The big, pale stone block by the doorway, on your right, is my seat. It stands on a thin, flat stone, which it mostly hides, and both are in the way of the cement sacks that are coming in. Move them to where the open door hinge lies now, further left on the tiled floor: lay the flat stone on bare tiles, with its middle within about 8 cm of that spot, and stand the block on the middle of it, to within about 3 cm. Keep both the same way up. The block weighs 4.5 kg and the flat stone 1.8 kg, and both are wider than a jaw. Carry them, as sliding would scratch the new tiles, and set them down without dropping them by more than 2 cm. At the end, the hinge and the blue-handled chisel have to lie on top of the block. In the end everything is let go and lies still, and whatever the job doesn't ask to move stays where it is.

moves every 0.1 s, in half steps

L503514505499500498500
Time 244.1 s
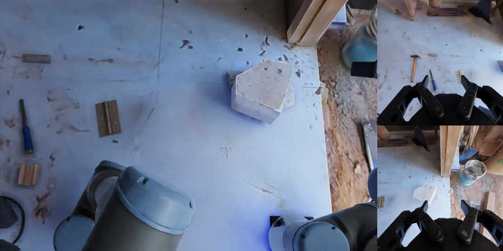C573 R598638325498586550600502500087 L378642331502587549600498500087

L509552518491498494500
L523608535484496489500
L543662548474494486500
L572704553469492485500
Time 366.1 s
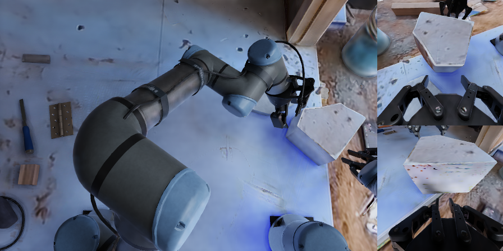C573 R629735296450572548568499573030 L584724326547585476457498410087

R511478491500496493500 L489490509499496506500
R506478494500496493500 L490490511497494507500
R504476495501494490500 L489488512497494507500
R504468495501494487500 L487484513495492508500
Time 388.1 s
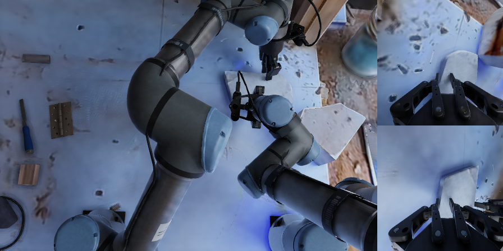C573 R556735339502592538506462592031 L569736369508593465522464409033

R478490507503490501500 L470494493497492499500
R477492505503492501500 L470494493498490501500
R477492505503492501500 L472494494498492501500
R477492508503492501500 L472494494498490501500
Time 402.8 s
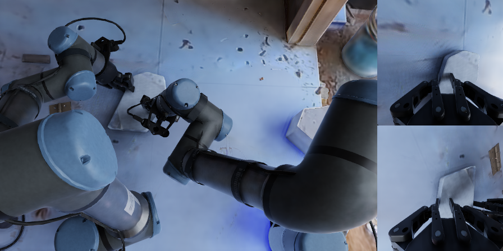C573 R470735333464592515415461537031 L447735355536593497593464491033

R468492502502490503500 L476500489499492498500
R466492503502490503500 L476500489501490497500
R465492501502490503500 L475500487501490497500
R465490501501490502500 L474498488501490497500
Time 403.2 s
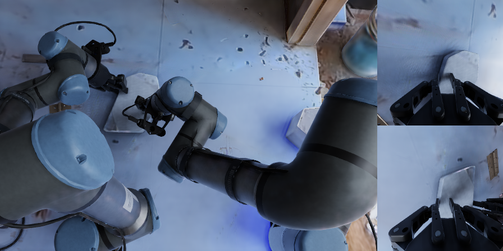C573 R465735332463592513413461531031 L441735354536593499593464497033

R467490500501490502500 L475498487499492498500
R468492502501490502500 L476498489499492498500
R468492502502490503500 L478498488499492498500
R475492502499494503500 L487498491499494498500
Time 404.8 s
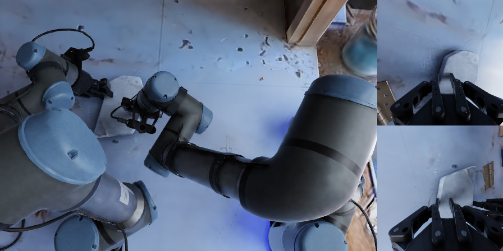C573 R455735332462592508410461519031 L428736350536593504593464509033

R484494501 L500502496
R487494501 L501502497500498500500
R487494501499498503500
R488494503 L502502496
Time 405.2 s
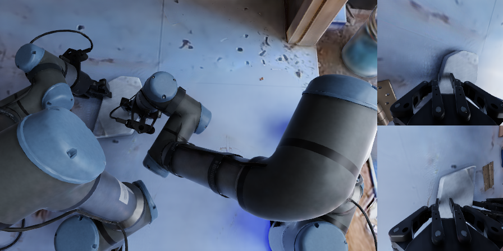C573 R454736332462592507410461518031 L427736350536593505593464510033

R488494503 L503502498
R489496502 L505504497
R491496504 L506504498
R492496503 L507504496
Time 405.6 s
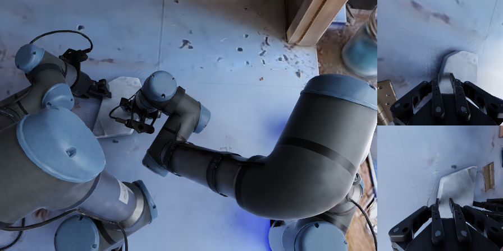C573 R454736332462592507410461518031 L427737350535593505593464510033

R492496503 L507504496
R491496504 L507506496
R492496503 L506506498
R492498503 L507506496
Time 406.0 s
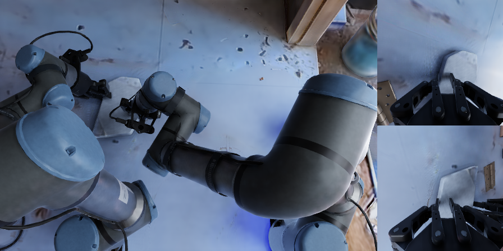C573 R454737332462592507410461518031 L427737350535593505593464510033

R492496503 L507506496
R500500500500500500500 L500500500500500500500
R500500500 L500500500
R502500499 L491492501
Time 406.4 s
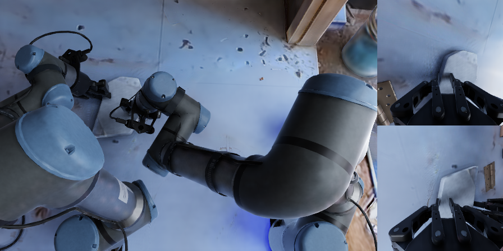C573 R454737332462592507410461518030 L427737350535593505593464510033

L492482503
L494484502
L499490503
hold
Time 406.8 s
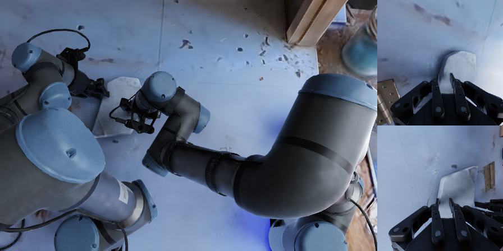C573 R454737332462592507410461518030 L426735350535593505593464510033

hold
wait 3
R502494499 L497494499500500500540
R506490498 L494490502500500500540
R509468496 L491468501500500500540
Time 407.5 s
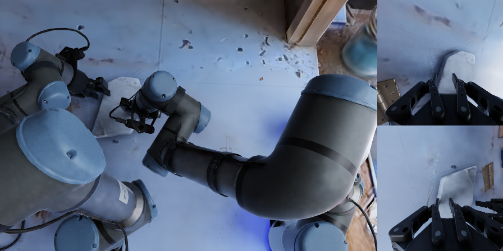C573 R454736332462592507410461518030 L425735350535593505593464510046

R511450495 L488448503500500500540
R515448497 L494452502500500500530
R517462501 L498470501500500500518
R521474503 L504486500500500500507
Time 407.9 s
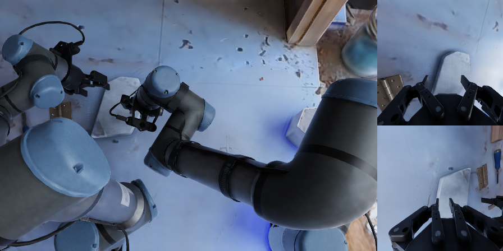C573 R457728331462592507410461518030 L424728351536593505593464510087

R523476502 L504484502
R523476502 L504484502
R523474502 L504484502
R521474503 L506484501
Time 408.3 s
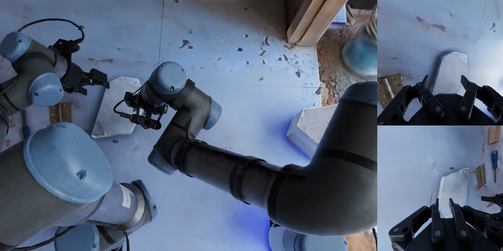C573 R460724331462592507410461518030 L425725351536593505593464510087

R518478503 L506488501
R517478501 L506488501
R520478501 L504486502
R522474500 L504484502
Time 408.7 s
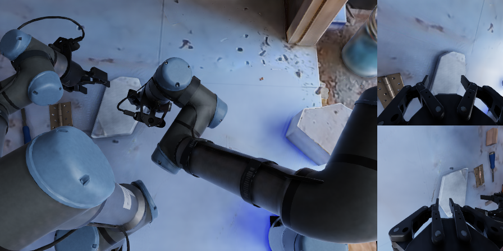C573 R464719332462592507410461518030 L426723351536593505593464510087

R523476502 L504484502
R522474500 L506484501
R523474502 L507484503
R523474502 L507484503
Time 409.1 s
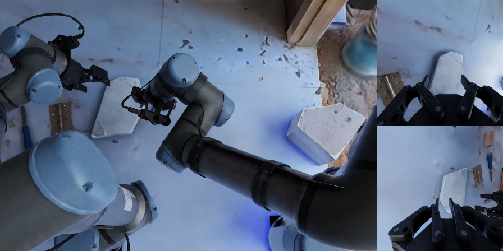C573 R468714332462592507410461518030 L427720351535593505593464510087

R520478501 L504488502
R520480501 L504486502
R520478501 L506486501
R523474502 L506484501
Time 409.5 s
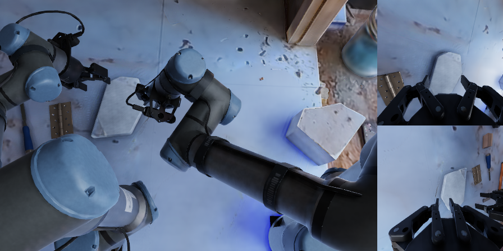C573 R471710332462592507410461518030 L427718352535593505593464510087

R522474500 L506484501
R522474500 L504484502
R520476501 L507484503
R521476503 L506486501
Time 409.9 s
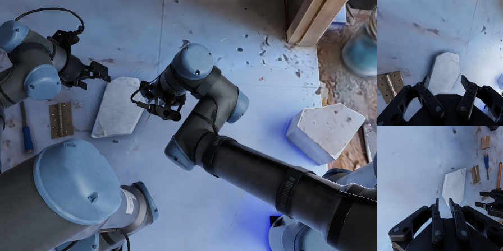C573 R475705332462592507410461518030 L428716352535593505593464510087

R518478503 L506486501
R517478504 L504488502
R514480503 L504488502
R514482503 L504490502
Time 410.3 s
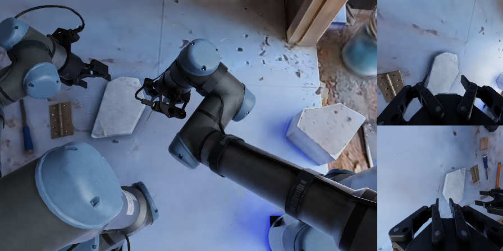C573 R478702332462592507410461518030 L429714352535593505593464510087

R513482501 L503490501
R512484500 L503490501
R510486501 L503490501
R508488502 L503492501
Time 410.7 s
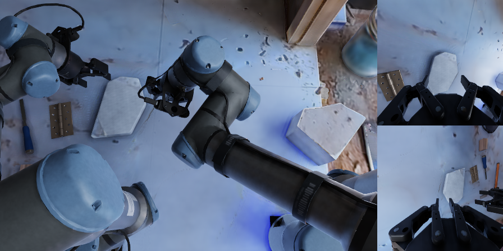C573 R480699332462592507410461518030 L429712352535593505593464510087

R508490502 L503494501
R508488502 L503494501
R508490502 L503492501
R507490503 L503494501
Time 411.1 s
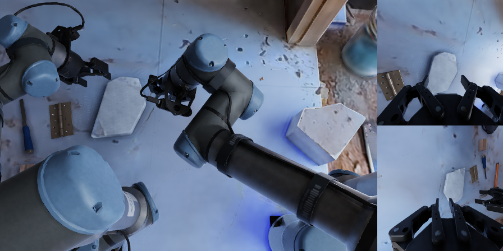C573 R481698332462592507410461518030 L430712352535593505593464510087

R504492502 L501494502
R504492502 L501496502
R506494501 L501494502
R506494501 L502496499
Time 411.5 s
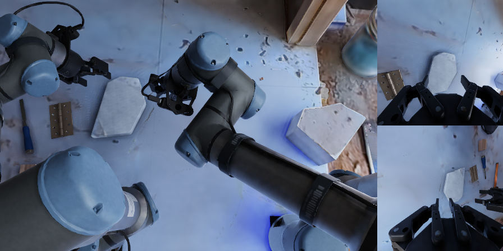C573 R482697332462592507410461518030 L430711352535593505593464510087

R503494501 L503496501
R503496501 L502496499
R504494502
R504494502 L500496500
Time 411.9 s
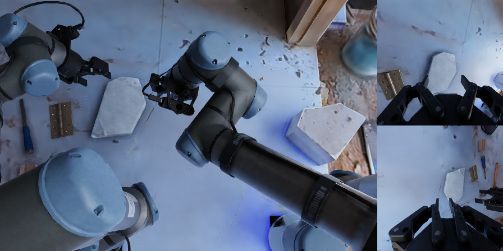C573 R483696332462592507410461518030 L430711352535593505593464510087

R504494502 L501496502
R503494501 L501496502
R504494502
R503494501 L502496499
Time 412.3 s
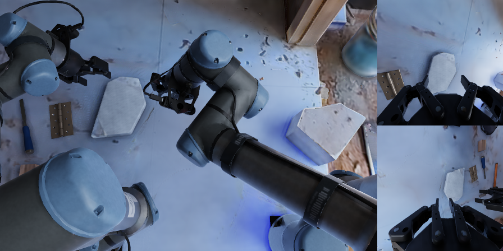C573 R483695332462592507410461518030 L430710353536593505593464510087

R504494502
R503496501
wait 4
R508500505501502502500
R527502516498508501500
